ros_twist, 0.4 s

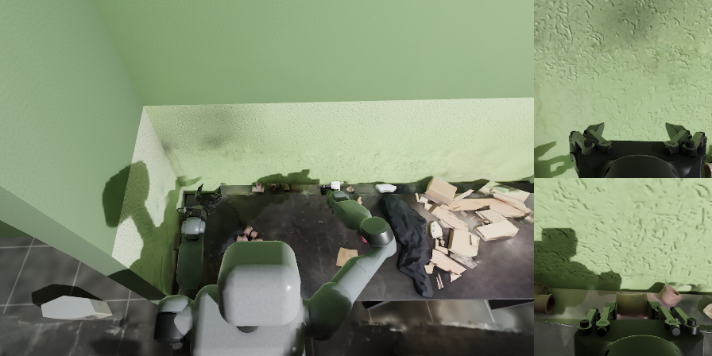R 721 -407 70, 67 -2 -74, 3 -100 6, 41. L 653 219 219, 95 -13 -28, -14 -99 -1, 89. Camera -87 -47 1479, 53 -1 -85, -2 -100 1

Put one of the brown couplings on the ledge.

right_twist: {linear: {x: 0.055, y: -0.059, z: -0.125}, angular: {x: -0.01, y: -0.05, z: 0.00}}
right_gripper: {position: 0.030}
left_twist: {linear: {x: 0.000, y: 0.000, z: 0.000}, angular: {x: 0.00, y: 0.00, z: 0.00}}
left_gripper: {position: 0.089}
